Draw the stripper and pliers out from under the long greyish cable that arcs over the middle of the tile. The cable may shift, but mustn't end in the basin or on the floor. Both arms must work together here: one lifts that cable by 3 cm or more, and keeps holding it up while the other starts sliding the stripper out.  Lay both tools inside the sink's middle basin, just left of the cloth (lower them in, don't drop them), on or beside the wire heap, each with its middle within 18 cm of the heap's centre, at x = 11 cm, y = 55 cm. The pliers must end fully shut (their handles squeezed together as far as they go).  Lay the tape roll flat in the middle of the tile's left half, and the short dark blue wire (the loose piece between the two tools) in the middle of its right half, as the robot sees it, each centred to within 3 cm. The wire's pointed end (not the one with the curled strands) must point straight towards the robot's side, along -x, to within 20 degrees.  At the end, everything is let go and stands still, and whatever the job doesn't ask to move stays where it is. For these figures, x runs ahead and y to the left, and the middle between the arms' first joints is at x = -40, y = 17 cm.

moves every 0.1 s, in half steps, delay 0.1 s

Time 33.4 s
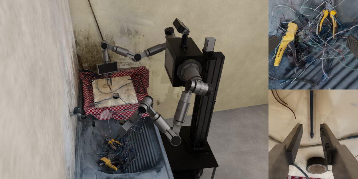C535 R456790681509597476594500534018e511742710 L480790544459587528557500582082e561772516

R501526498
R501520498
R501516498
R500510500
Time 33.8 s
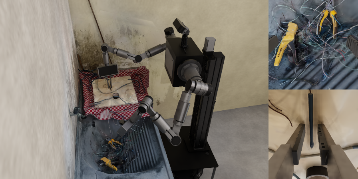C535 R456794681509597476594499533015e512744710 L480790544459587528557500582082e561772516

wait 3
R498498499
R498496499
R498498499500500500484
R498500499500500500484
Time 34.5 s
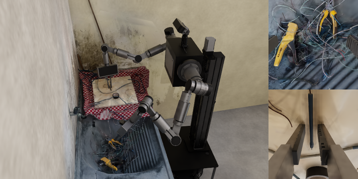C535 R456794681510597476594499533006e513744710 L480790544459587528557500582082e561772516

R500500500499500502494
hold
hold
hold
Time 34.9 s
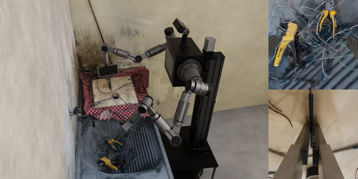C535 R456794681509596475594500533004e513745710 L480790544459587528557500582082e561772516

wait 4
R499486504
R502472508
R506470516503486502496
R509472523505472503496
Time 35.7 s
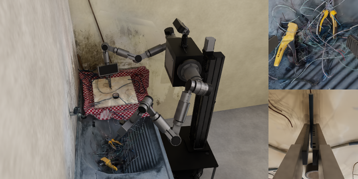C535 R457791682509597477592500538004e512744710 L480790544459587528557500582082e561772516

R512484529506452506496
R516494534506432509496
R518498535508428510496
R516498537510428511496
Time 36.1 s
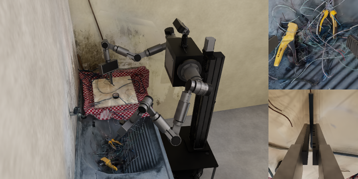C535 R460788689512598486565503576004e511744712 L480790544459587528557500582082e561772516

R516498534509432508496
R514498530507438507496
R510502521506454506496
R507508514504466505496
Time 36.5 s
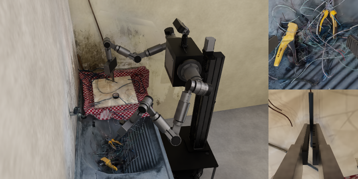C535 R463788696509600497522500597004e512747715 L480790544459587528557500582082e561772516

R503518509503482502496
R503526507
R501524503
R500522500
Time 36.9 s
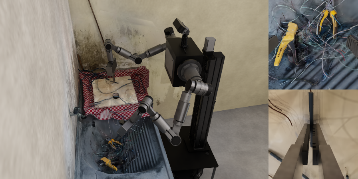C535 R464792697509600499517499598004e513750715 L480790544459587528557500582082e561772516

R500512500
R500504500
hold
hold
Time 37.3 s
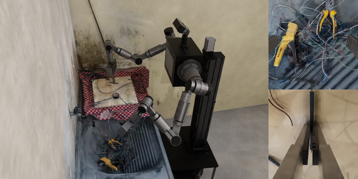C535 R464793697509600499517499598004e513751716 L480790544459587528557500582082e561772516

R500500500500500500514
R500500500500500500512
R500502500500500500507
hold
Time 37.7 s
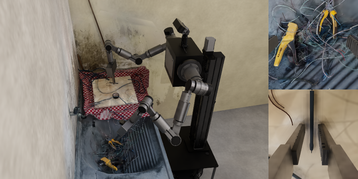C535 R464793697509600499517499598016e513751716 L480790544459587528557500582082e561772516

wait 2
R504482501
R509464504
R517454521501492524500
R525452535503484547500
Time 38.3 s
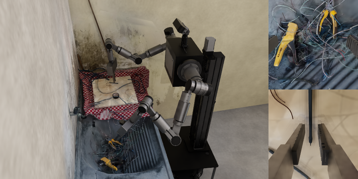C535 R465787699501600499515501599016e515754717 L480790544459587528557500582082e561772516

R530460539505482551500
R530464541505482551500
R521474530503486535500
R513484520503492521500
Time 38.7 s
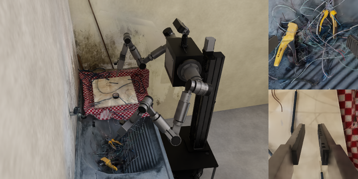C535 R471779707467595500502501600016e522766722 L480790544459587528557500582082e561772516

R505494510501496510500e514514500
Re508506491
hold
hold
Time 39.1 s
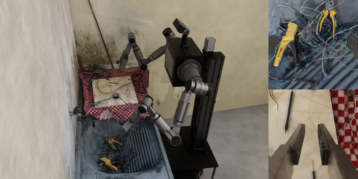C535 R472778708463593500500500600016e524768723 L480790544459587528557500582082e561772516

hold
hold
hold
hold
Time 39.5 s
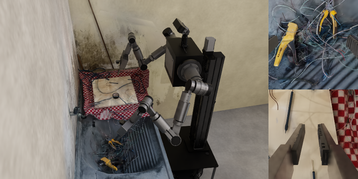C535 R472778708463593500500500600016e524768723 L480790544459587528557500582082e561772516

hold
hold
hold
hold
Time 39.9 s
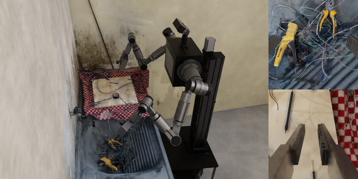C535 R472778708463593500500500600016e524768723 L480790544459587528557500582082e561772516

hold
hold
hold
